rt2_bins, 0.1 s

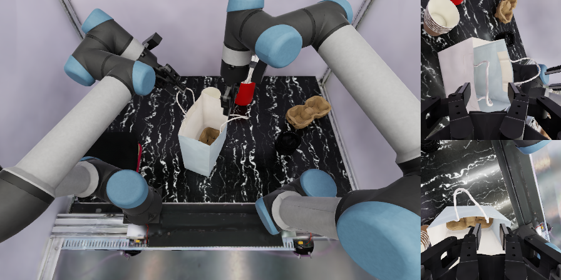R 189 -18 382, -21 8 -98, -91 36 22, 28. L 283 148 360, -15 -67 -73, -41 -63 66, 53. Camera -263 40 941, 52 0 -86, -1 -100 0

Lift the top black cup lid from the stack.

0 129 111 120 129 126 138 171 129 134 135 128 128 128 89
